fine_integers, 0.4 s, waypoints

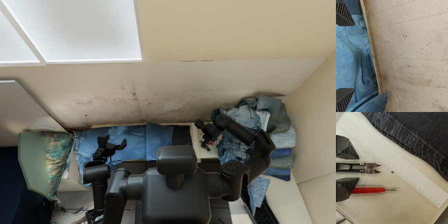R 349 -269 23, 0 -1 -100, 61 -79 1, 36. L 381 344 141, 80 -21 -57, -26 -97 1, 108. Camera -134 41 1251, 53 -3 -84, -4 -100 1
34910,-26888,2294,29700,10040,-33,3624,38118,34374,14123,26523,-3402,13971,10780

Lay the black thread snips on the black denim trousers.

34919,-26688,1094,29742,10028,-54,3291,38118,34374,14123,26523,-3402,13971,10780
